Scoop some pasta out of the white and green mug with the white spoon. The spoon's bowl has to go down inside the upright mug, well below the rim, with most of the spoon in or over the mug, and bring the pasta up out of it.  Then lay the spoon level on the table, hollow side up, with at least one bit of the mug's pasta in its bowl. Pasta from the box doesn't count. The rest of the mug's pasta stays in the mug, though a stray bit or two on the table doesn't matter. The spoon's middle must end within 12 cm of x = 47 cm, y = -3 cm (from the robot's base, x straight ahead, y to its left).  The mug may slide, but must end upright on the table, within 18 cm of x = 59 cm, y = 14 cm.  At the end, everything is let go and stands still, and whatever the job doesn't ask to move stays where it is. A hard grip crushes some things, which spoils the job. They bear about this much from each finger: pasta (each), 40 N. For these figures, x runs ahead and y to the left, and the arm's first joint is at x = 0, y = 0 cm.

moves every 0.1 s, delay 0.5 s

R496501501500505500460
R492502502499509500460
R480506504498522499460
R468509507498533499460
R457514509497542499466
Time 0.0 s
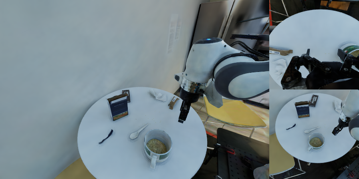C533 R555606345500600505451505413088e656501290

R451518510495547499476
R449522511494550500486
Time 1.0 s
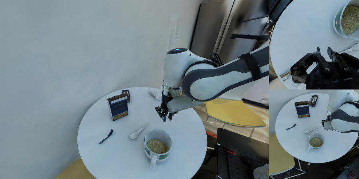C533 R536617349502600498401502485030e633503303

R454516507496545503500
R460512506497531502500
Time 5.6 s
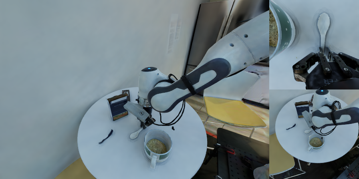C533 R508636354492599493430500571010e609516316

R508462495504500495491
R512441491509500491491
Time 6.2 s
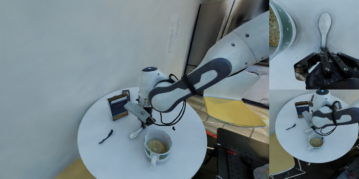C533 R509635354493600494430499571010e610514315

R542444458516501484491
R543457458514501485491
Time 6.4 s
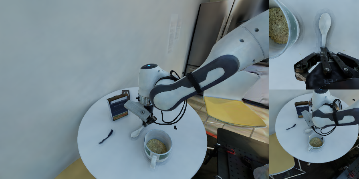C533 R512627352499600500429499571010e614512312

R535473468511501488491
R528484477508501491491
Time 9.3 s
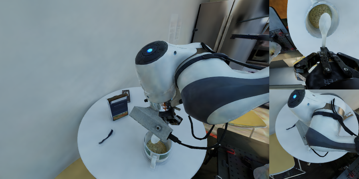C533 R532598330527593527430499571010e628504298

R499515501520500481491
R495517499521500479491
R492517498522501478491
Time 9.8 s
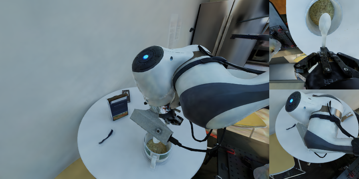C533 R534599331535587535429500571010e624506298

R484523492519501481491
R484524492513501487491
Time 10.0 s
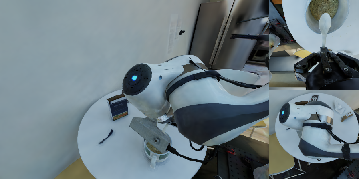C533 R535601331544578544429500570010e617508298

R485523493508501493491
R486516495502501500491
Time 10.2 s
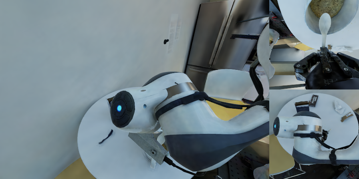C533 R535603331553567552429501570010e609513298

R488508496498501504491
R490504496493500508491
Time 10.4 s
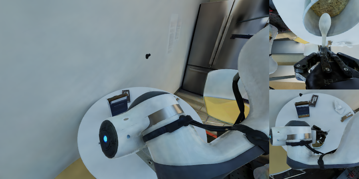C533 R534606330559555559429501570010e600519297

R492507495489500512491
R494511493486500514491
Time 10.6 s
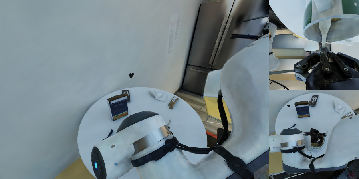C533 R533610329562549562429501571010e594524296

R497511492485500515491
R500509492485499515491
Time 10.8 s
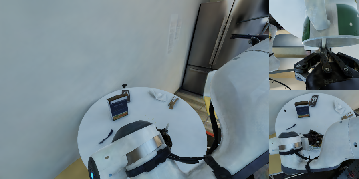C533 R531612328562549561430501571010e592526296

R502508491485499514491
R504506490484498514491
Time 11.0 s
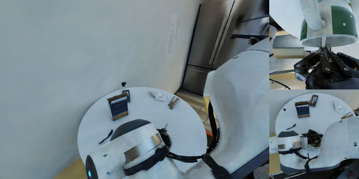C533 R529613328560552560430500571010e592526296

R506504491484498514491
R507502491484498515491
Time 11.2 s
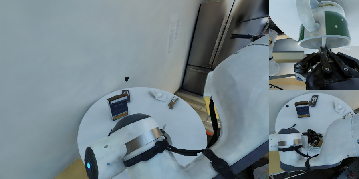C533 R527614328558559557430499572010e594524297

R508501492484498516491
R509499493482498518491
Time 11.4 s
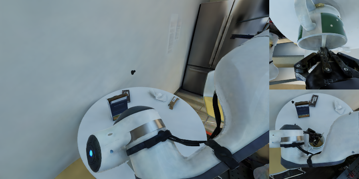C533 R526614328554566553431498572010e596522298

R511498495481497519491
R514496498480498521491
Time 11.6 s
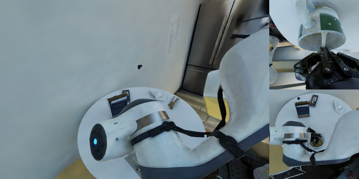C533 R525614327550571549431499572010e600519299

R517493499479498522491
R520492502478498524491
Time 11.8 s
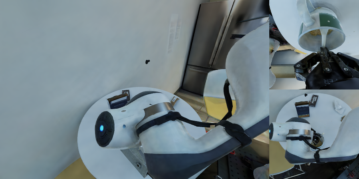C533 R525614327545578544431499573010e604516300

R522491504478498525491
R523491506477499526491
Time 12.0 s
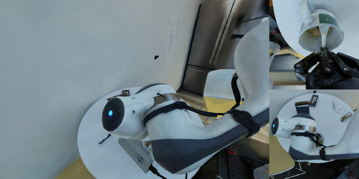C533 R525614327539584537431500572010e609513301

R522490505477500527491
R520492503478500526491
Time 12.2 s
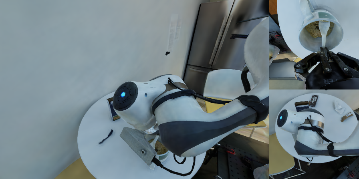C533 R525613328531591529431501572010e616509301

R517493502480500526491
R514496499485500521491
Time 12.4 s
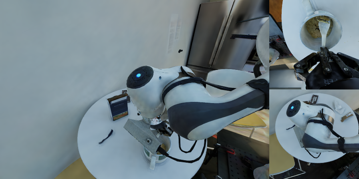C533 R527612329521596518430502572010e623506301

R512498499490501517491
R509499498495501511491
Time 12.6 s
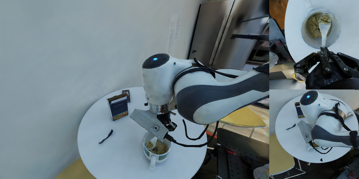C533 R528611330510599506430503571010e630504300

R507500497497501508491
R505499498498501506491
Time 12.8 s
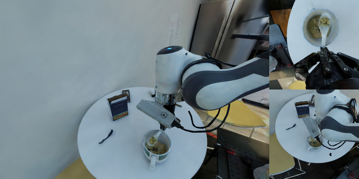C533 R530609331497600492430503571010e637502299

R504499499499501506491
R504499499499502505491
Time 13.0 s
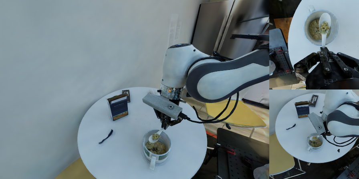C533 R531609331492599488429503571010e640502298

R505499499500502504491
R505499498
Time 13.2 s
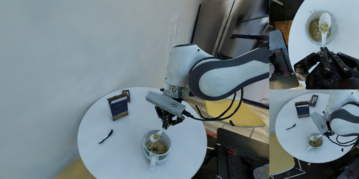C533 R532609331490599486429502570010e641501298

R503499498
R501500498
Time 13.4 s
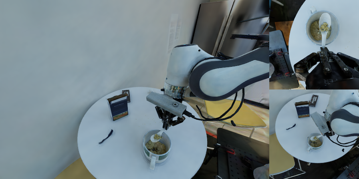C533 R532609331488598486429502571010e642501298

hold
R498501500
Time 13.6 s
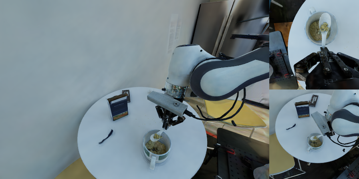C533 R532609331486598486430501571010e643501297

R498501501
R498501501
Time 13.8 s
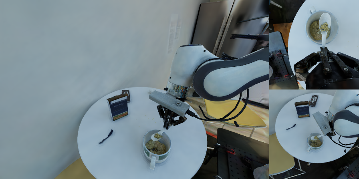C533 R533609331485598486430500572010e645501297

R498501501
R498501501
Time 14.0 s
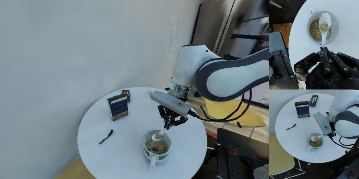C533 R533609330485598486430499572010e645501297

R498501501
R498501501
R501500505
R505499509
R515498522501500498491
R525498532502499497491
R537504544504499495491
R548510550505499494491
R552521550505498493491
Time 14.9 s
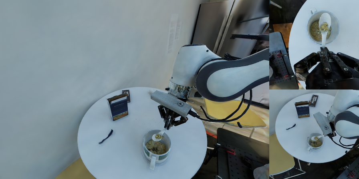C533 R534609331484598486430499572010e646501297

R553530547505498492491
R546541539506498493491
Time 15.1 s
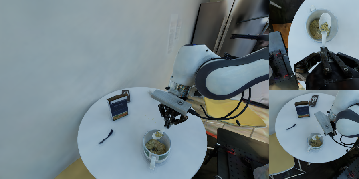C533 R535609335484598486431499572010e646501297

R537550534506498494491
R524551523505498495491
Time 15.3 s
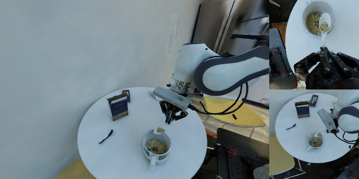C533 R539610342485598488431498572010e646501298

R516547515504498496491
R509536510503498497491
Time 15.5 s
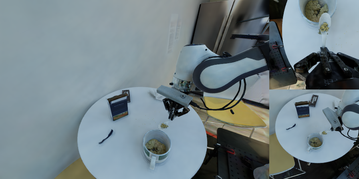C533 R547614350488599489431500572010e646501299

R506527507502498498491
R505518506502498498491
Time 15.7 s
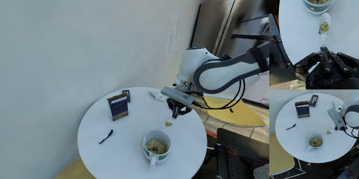C533 R553620355491599492431500573010e645501300

R504512505
R504507505
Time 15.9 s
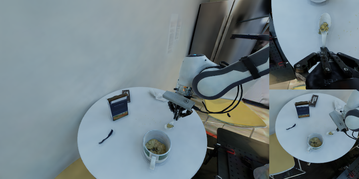C533 R555628357492599493431500573009e642502302

R504504504
R504502504
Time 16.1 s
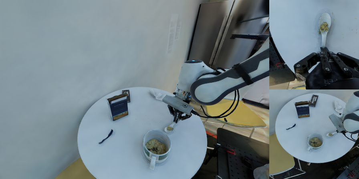C533 R556633358493600493431500572009e639502304

R504501504
R504501503
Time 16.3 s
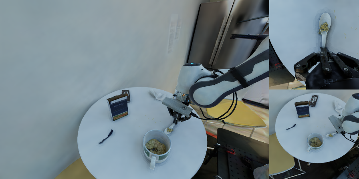C533 R556635358493600493431500572009e638502305

R504501503
R503501502
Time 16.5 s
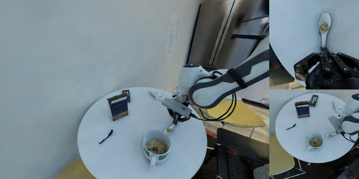C533 R556635358494600493431500572009e637503305

R502500501
hold
hold
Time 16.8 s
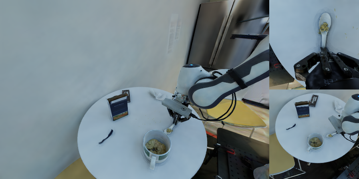C533 R556635359494600494431500572009e637503305

hold
hold
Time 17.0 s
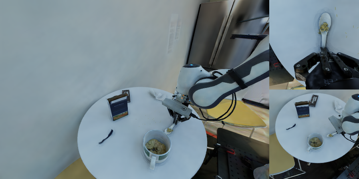C533 R557636359494600494430500572009e637503305

hold
R500499499500500500540
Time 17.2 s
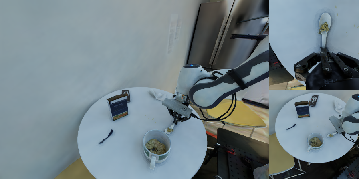C533 R557636360494600495430500571009e637503305

R500499500500500500540
R500497500500500501540
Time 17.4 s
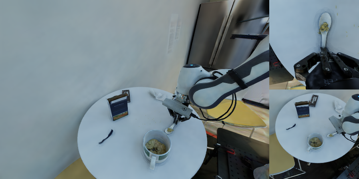C533 R557636359495600495430500571009e637503305

R501496500500500501540
R501487500500500500540
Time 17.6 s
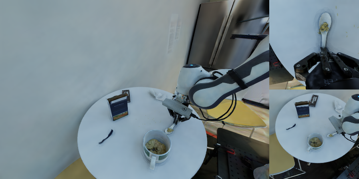C533 R557636359495600495430500571009e637503305

R501479499500500500540
R502467500500500500539
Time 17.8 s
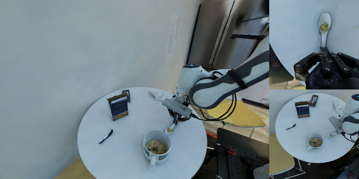C533 R557636359495600495430500571020e637503305

R504458500499501500528
R508452502498501499519
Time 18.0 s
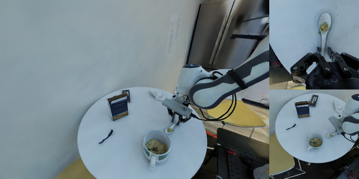C533 R557636359494600495430500571040e637503305

R510449504498501499509
R510457504
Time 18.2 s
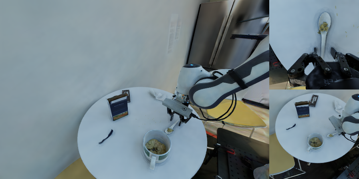C533 R556635360494600495430499571059e638502305

R509466503
R507479500
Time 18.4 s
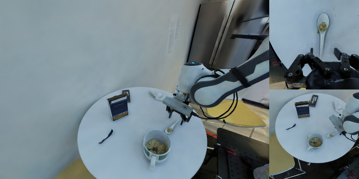C533 R556631360493600496429498571079e641502303

R505488499498500498500
R504493498498500498500
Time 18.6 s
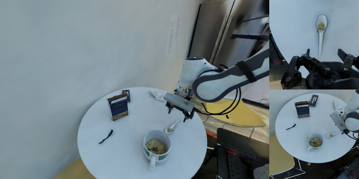C533 R557624361493600496430498571088e644501301

R503494498498500498500
R503495498498500498500
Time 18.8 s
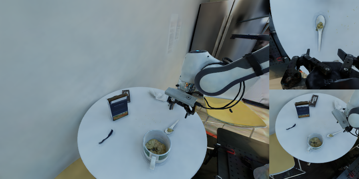C533 R558619362492600496430497571088e647501299

R503495498498500498500
R502494499
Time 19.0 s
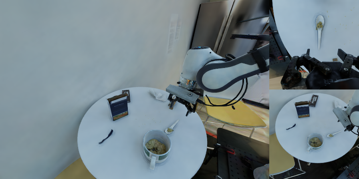C533 R559617362492600497430497571088e649501298

R501495500
R500496500
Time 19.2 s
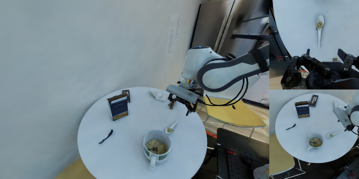C533 R559617362492600497430497571088e649501298

hold
hold
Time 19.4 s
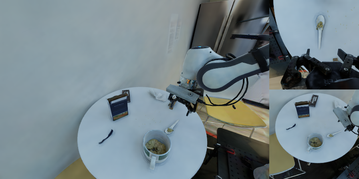C533 R559617362493600496430498571088e649501298

hold
hold
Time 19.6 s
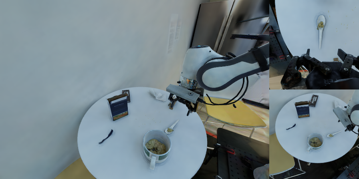C533 R559616362494600495430499571088e649501298

hold
hold
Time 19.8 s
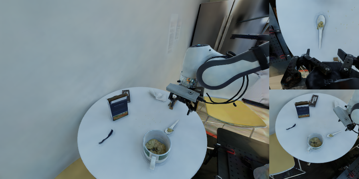C533 R560615362494600495430499571088e649501298

hold
hold
